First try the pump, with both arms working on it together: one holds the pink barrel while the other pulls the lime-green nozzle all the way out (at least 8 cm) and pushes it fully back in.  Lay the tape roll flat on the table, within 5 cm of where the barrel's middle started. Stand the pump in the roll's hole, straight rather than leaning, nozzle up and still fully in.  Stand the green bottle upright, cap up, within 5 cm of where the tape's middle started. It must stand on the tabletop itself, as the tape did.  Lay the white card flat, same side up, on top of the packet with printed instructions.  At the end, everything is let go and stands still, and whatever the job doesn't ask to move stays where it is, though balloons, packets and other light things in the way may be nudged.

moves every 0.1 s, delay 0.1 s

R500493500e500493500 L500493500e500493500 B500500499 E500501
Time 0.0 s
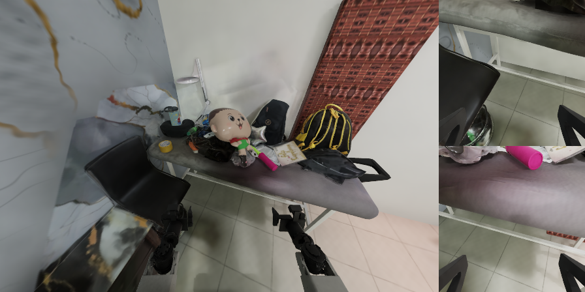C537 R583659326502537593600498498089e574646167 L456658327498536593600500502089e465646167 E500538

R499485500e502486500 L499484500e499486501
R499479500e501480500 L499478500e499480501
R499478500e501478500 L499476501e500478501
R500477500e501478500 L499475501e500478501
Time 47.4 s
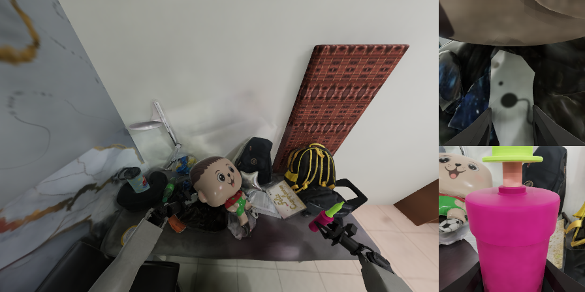C538 R633677322438500579579500562046e609646192 L454678342542565563565527429039e411639201 E500538

L502486452492507500500
L517486448490509500500
L526485447490510500500
L537488456491509499500
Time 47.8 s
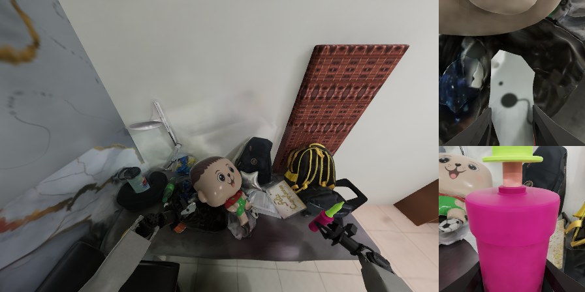C538 R633677322438500579579500562046e609646192 L459672323548571550557518420039e403633192 E500538

L543493465492507499500
L554496476493506500500
L562495485495505499500
L565493494497504498500
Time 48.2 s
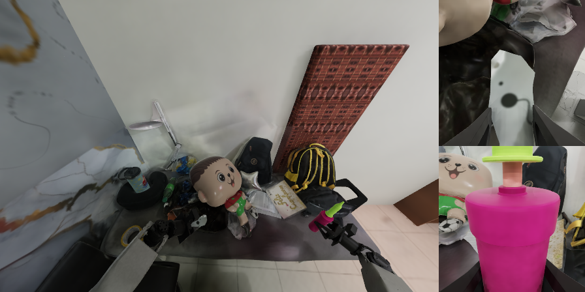C538 R633677322438500579579500562046e609646192 L480673310553577537549508413039e404633193 E500538

L562493497498503499500
L563494499498503499500
L565494501498503499500
L564496511498502499500
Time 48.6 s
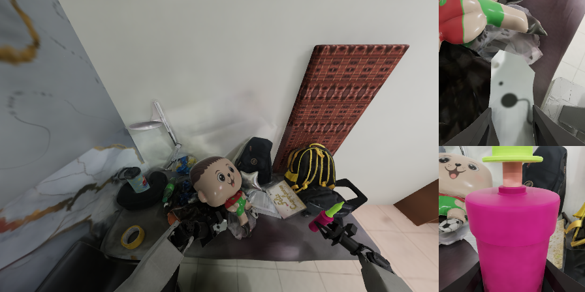C538 R633677322438500579579500562046e609646192 L505673307555578530544503410039e415642202 E500538

L561498520499502499500
L555499532e551520538
L551499540e554517539
L554502545
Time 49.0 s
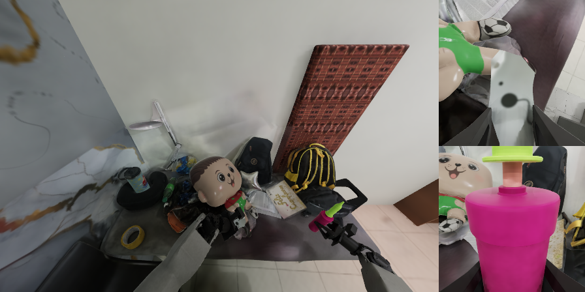C538 R633677322438500579579500562046e609646192 L526675317555578529543503410039e432649216 E500538

L558503545
L554502546
L549502545
L545508543e554498533
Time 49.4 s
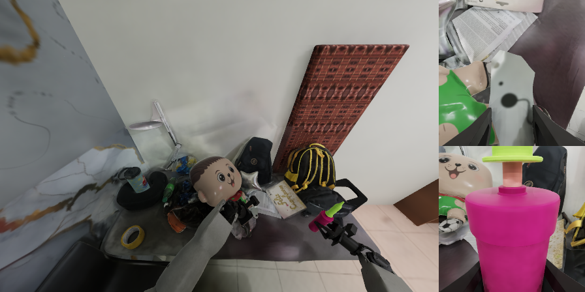C538 R633677322438500579579500562046e609646192 L547679333555579528543501410039e453652231 E500538

L544513540e555495528
L542520533
L537525528
L531529528
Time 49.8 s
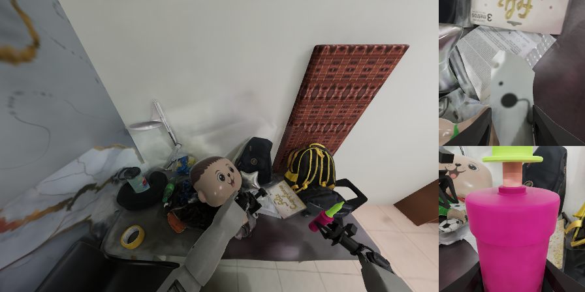C538 R633677322438500579579500562046e609646192 L563687346556578528543502410039e470650242 E500538

L529531529
L527531528
L526530527
L525521522
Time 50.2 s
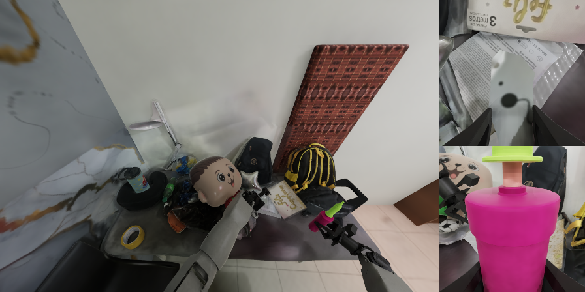C538 R633677322438500579579500562046e609646192 L571702357555579528543502410039e482646250 E500538

L522516518
L512507511e508489518
L504500506e499494511
L499497503
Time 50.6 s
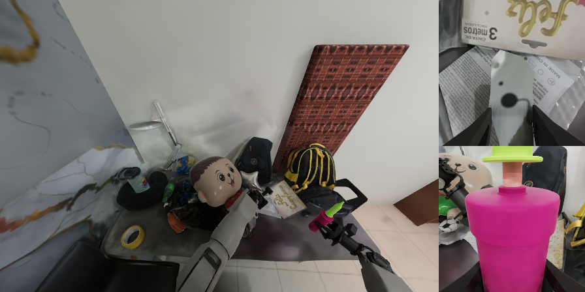C538 R633677322438500579579500562046e609646192 L580705360557577527542501409039e490642256 E500538

L493500505
L494501502
L496500502
L497499502
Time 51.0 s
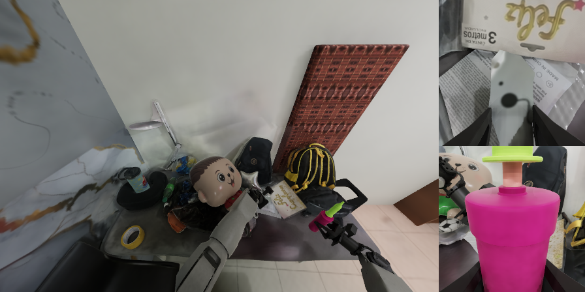C538 R633677322438500579579500562046e609646192 L578705361557578528542501409039e489641257 E500538

hold
hold
hold
L500505500
L500512500
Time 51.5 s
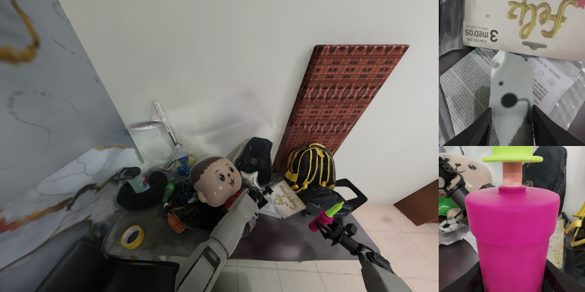C538 R633677322438500579579500562046e609646192 L578706361556578528542502409039e489641257 E500538

L501518500
L502520499e500495508
L504513499e498495509
L502506501
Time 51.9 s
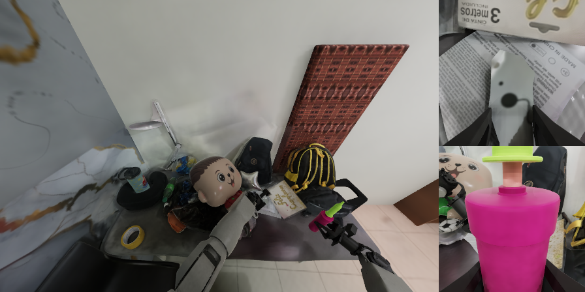C538 R633677322438500579579500562046e609646192 L577715360556578527542501409039e489641259 E500538

L499501503500500500519
L502499500499500499519
L502499499499500499513
L502499499
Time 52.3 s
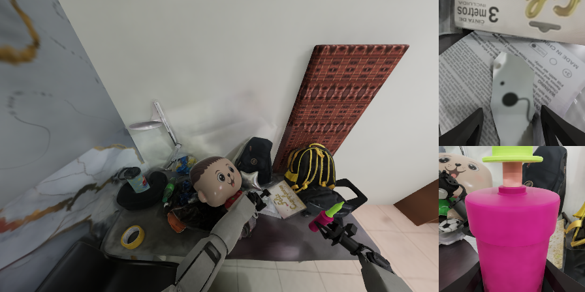C538 R633677322438500579579500562046e609646192 L576715362556578528543502410057e488640260 E500538

L502499499
L502499499
L502499499
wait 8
L499490500
L498481499
L495469495
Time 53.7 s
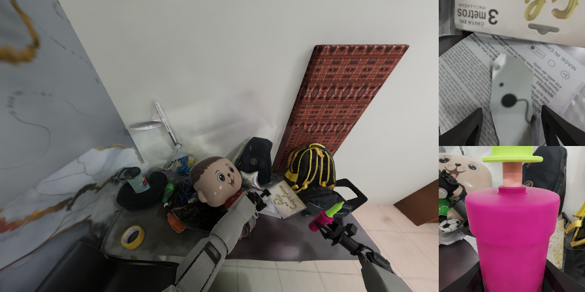C538 R633677322438500579579500562046e609646192 L578711362557578528543501410057e487641259 E500538

L490464492
L477464482e460513486
L469463475e453514482
L461464471
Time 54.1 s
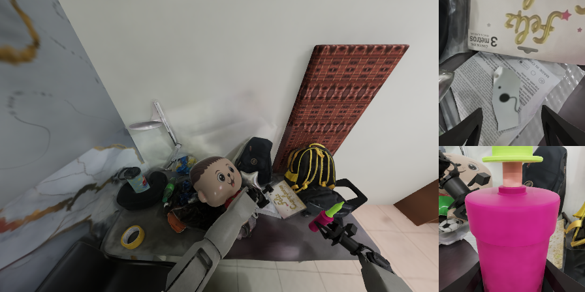C538 R633677322438500579579500562046e609646192 L574694356558577527542501409057e477644255 E500538

L459465470
L457467465
L455469462
L449477460
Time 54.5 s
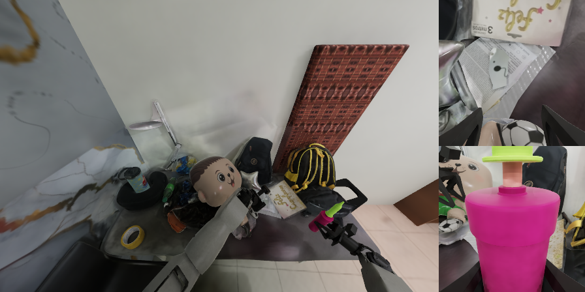C538 R633677322438500579579500562046e609646192 L560679343558577528542501409057e459649245 E500538

L444485459
L439492455
L436496451e446498447
L436498451e448494444
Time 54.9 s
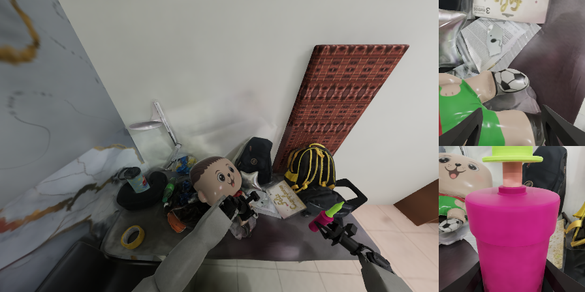C538 R633677322438500579579500562046e609646192 L541673330558577528543502410057e442650232 E500538

L437498451e448489443
L436498453499499501500
L430500457499498502500
L426502469499496502500e450474448
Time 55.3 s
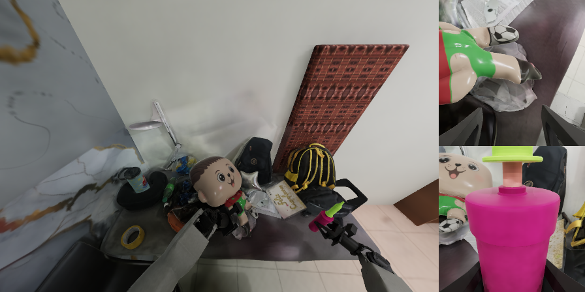C538 R633677322438500579579500562046e609646192 L515670313557577529545501411057e422645211 E500538

L425504475498496502500e455472451
L420506483498494502500e459470454
L417508486498493502500e462468457
L418509488498493502500e466468461
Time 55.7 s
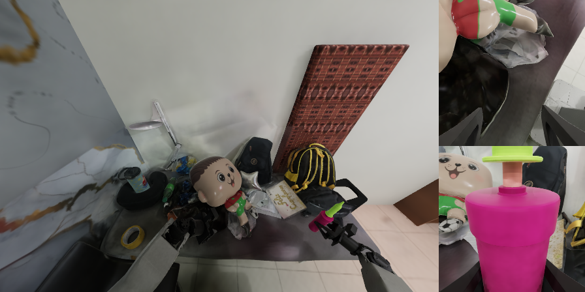C538 R633677322438500579579500562046e609646192 L491670309554578533551501414057e409637197 E500538

L420509490497493502500e470468464
L419510490497493502500
L422511490497492502500
L431513487497493502500
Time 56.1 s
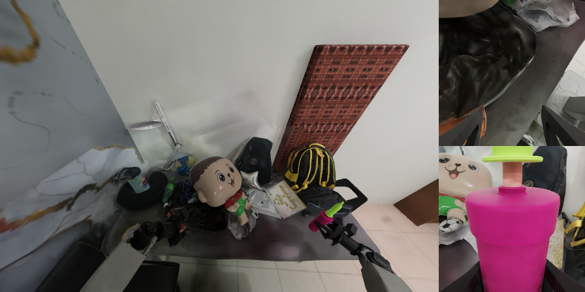C538 R633677322438500579579500562046e609646192 L454672308548579539562502421057e398626183 E500538

L437514486497494501500
L438515485497494501495
L435516484497493501495
L438516483498493501493
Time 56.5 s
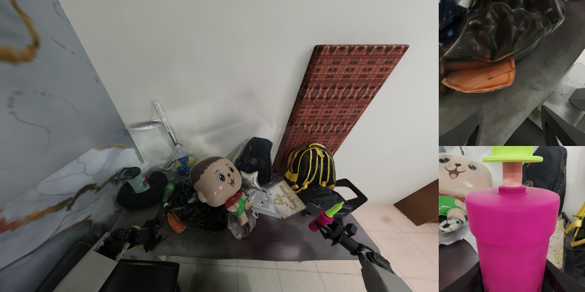C538 R633677322438500579579500562046e609646192 L428676304543580542569501428053e395619174 E500538

L442516483498494501500
L442516483498494501493
L438516484498493501495
L439515485498493501494
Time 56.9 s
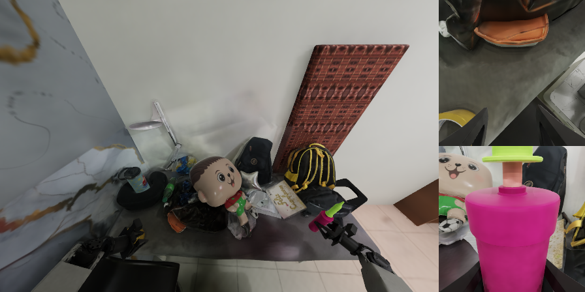C538 R633677322438500579579500562046e609646192 L404681298538581545575501434044e393615169 E500538

L441515485498493500500
L453512487498494500500e505503498
L461510490498495501500e507506499
L481506494
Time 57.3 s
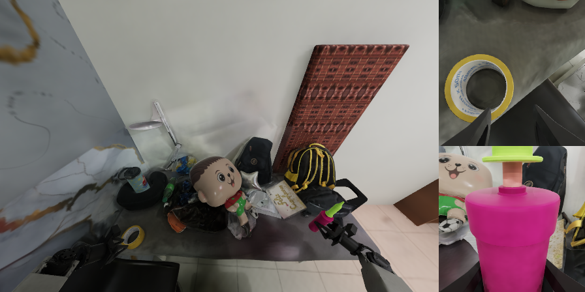C538 R633677322438500579579500562046e609646192 L383687293533583546580501441041e393614167 E500538

L495501499
L501498501
L501498501
L501498501
L501498501
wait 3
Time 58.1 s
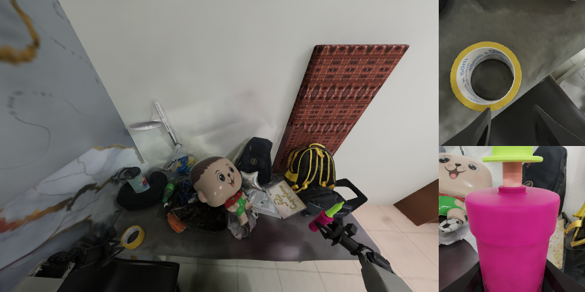C538 R633677322438500579579500562046e609646192 L382687292533582546581500441041e395615167 E500538

hold
L506504506
L512510512
L519518519
L519522523499499501500
L513524519
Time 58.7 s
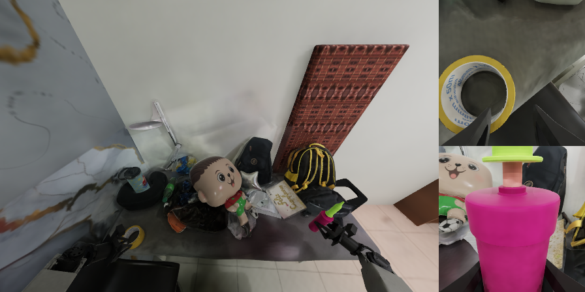C538 R633677322438500579579500562046e609646192 L389693297534583545580500440041e396618171 E500538

L508523515
L501520509
L500516505
L501508502500500500460
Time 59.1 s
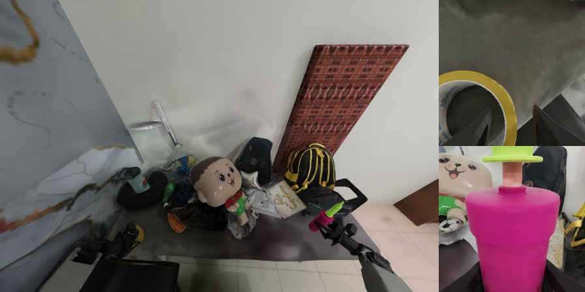C538 R633677322438500579579500562046e609646192 L392702302533583544580499440041e397623177 E500538

L499502502501500500460
L499500501501500500474
L499501499500499500486
L500501499500499500486
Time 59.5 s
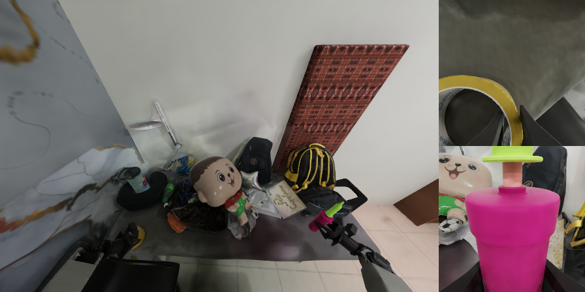C538 R633677322438500579579500562046e609646192 L392703303533583545580500440016e398623177 E500538

L500501499500500500486
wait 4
L500491496
L501481493
L506469490500501500490
L511462490500503499490
L530464492501507498490
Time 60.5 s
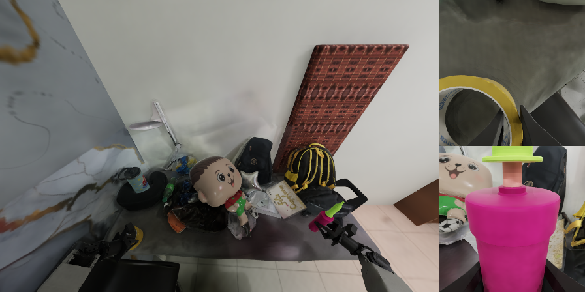C538 R633677322438500579579500562046e609646192 L394694299534583545580499440015e397621173 E500538

L543467494501510499490
L557472497502514498490
L564475499502516498490
L569477502502517498490
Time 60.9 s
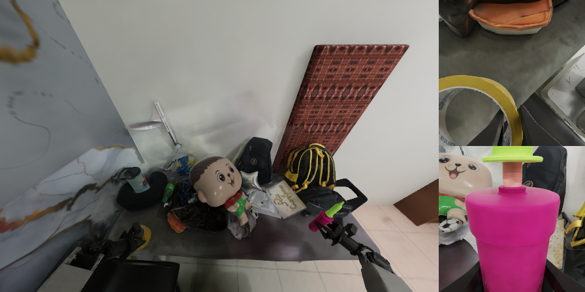C538 R633677322438500579579500562046e609646192 L415685297544581539569498428015e396618170 E500538

L573475503503518497490
L572475506504517497490
L569476506504515498490
L570479505503512498490
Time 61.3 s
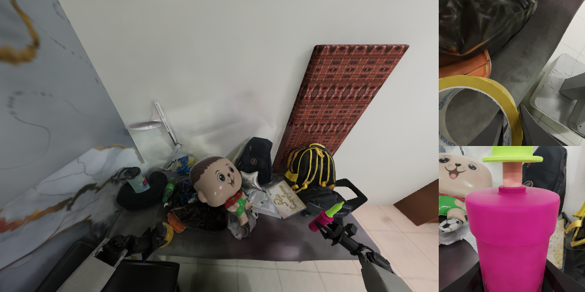C538 R633677322438500579579500562046e609646192 L444679297555578530551497414015e394620175 E500538

L574481504503511498490
L574483503503510498490
L569484505503509499490
L571484506504507498490
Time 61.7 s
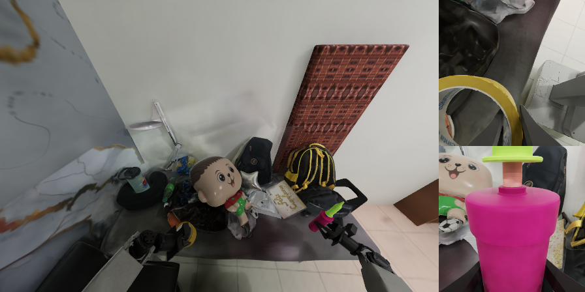C538 R633677322438500579579500562046e609646192 L474677295561577520537496407015e398626184 E500538

L574484506504507498490
L575484505503507497490
L573484505503507497490
L572484508504507498490
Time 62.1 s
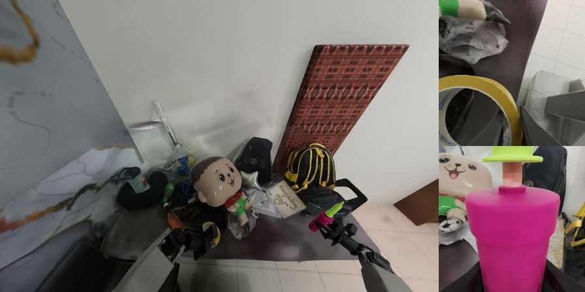C538 R633677322438500579579500562046e609646192 L500675294563576516528497404015e407635194 E500538

L574486508503507498490
L571488511502505498490
L567489515502503499490
L565492520
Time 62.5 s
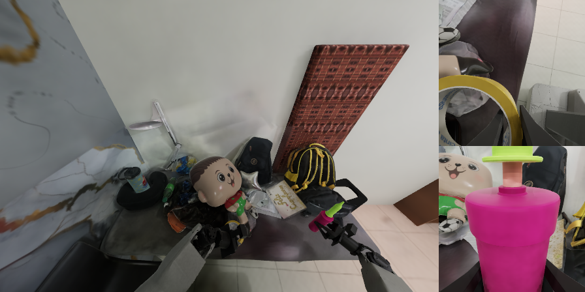C538 R633677322438500579579500562046e609646192 L531674295565575511519498402015e425646209 E500538

L566493524501501500490
L566494525501500500490
L563494525501500501490e564511528
L562496524e566507524
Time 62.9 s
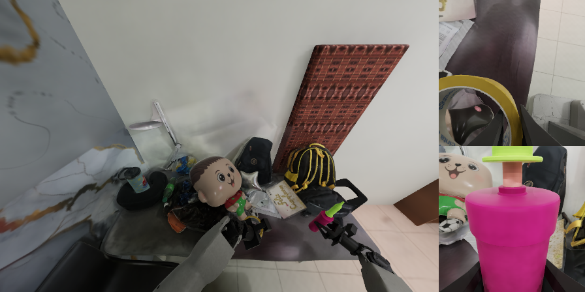C538 R633677322438500579579500562046e609646192 L552675302564576511518499402015e442652220 E500538

L566498523500500501490e567503524
L563504521500500501490e563500523
L556508521500500502490e557497519
L541519519500500502490
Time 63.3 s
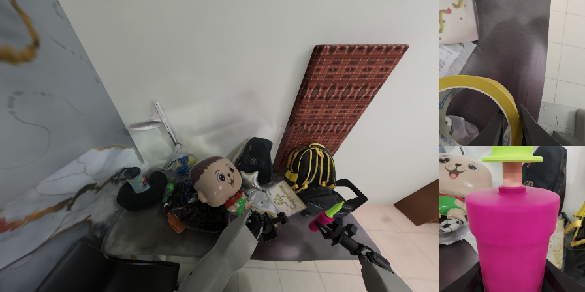C538 R633677322438500579579500562046e609646192 L576680310560579510518499402015e465653228 E500538

L526528518500500502490
L514536516500500502490
L505543515499499503490
L503534513499499503490
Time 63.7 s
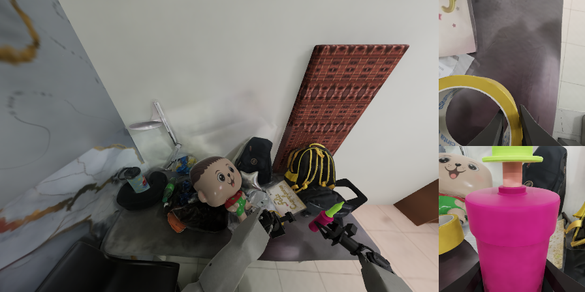C538 R633677322438500579579500562046e609646192 L583695315557581510518499402015e477652232 E500538

L503526512
L505507509
L504496505
L502493504
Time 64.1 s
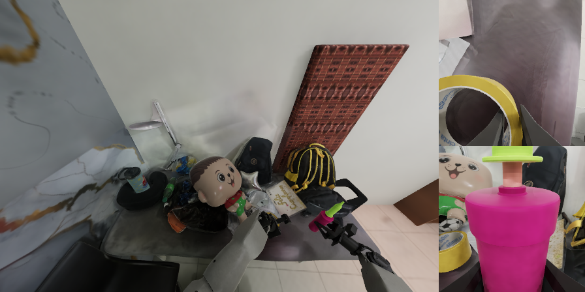C538 R633677322438500579579500562046e609646192 L583703317555583509518499402015e479652233 E500538

L501494504
L501494504
L501494503
L501495503
L501496502
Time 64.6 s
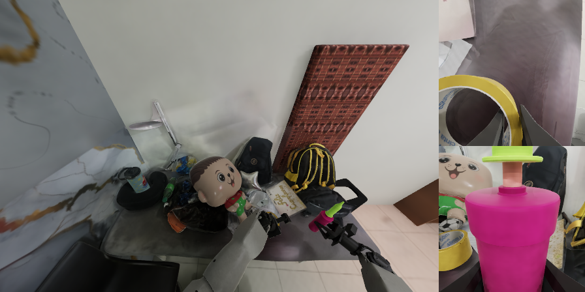C538 R633677322438500579579500562046e609646192 L584702318556582509518499402015e479651233 E500538

L500497501
hold
hold
hold
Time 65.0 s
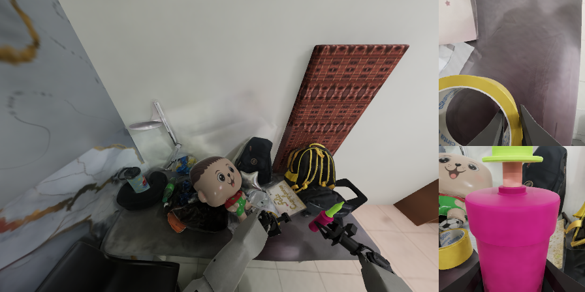C538 R633677322438500579579500562046e609646192 L584701318556582510518499402015e480651234 E500538

hold
L501506501500500502490
L503512502499500504490
L505517503499500504490
L507519502499500504490
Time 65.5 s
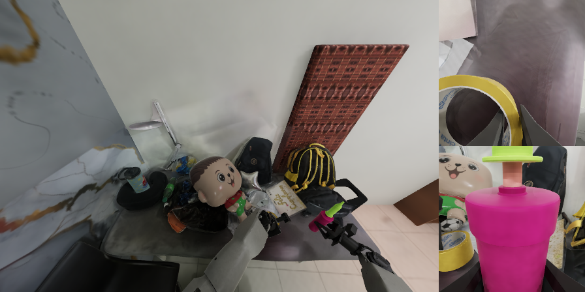C538 R633677322438500579579500562046e609646192 L584705319554584509518499402015e481651235 E500538

L505515501499500503490
L504510500
L502504500500500500524
L500503499500500501524
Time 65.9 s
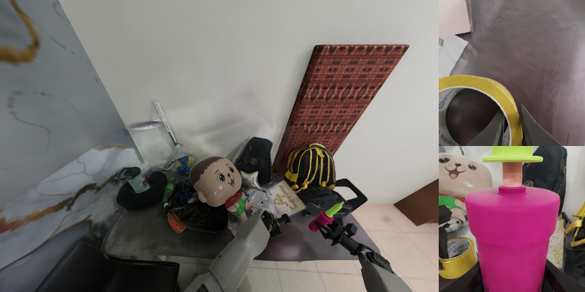C538 R633677322438500579579500562046e609646192 L586709320552585508518499402017e484650236 E500538

L499503498500500501520
L499503498
L499502499
L499502498
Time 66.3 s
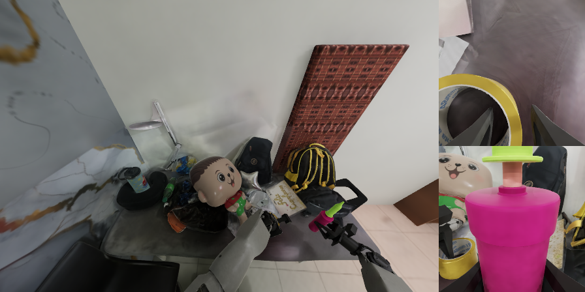C538 R633677322438500579579500562046e609646192 L586709320552585508518499402037e484650236 E500538

L499502499
hold
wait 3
L500490500
L500481500
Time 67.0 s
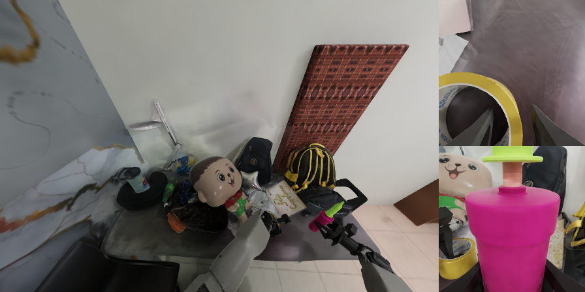C538 R633677322438500579579500562046e609646192 L586710320551585509518499402037e484650236 E500538

L499469499
L497462499500500499500
L491456497501500496500
L485454495502500494500
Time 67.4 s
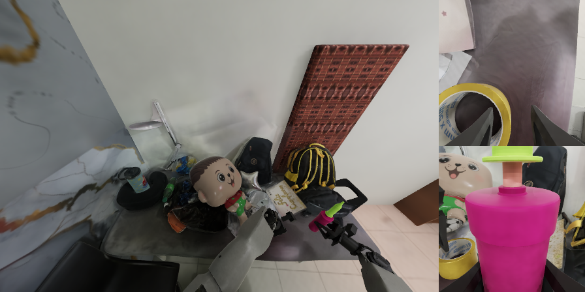C538 R633677322438500579579500562046e609646192 L587694318554584509518499402037e480651235 E500538

L475456489502500492500
L469463482501500492500
L454474480500500493500
L442482481500499495500e458506464
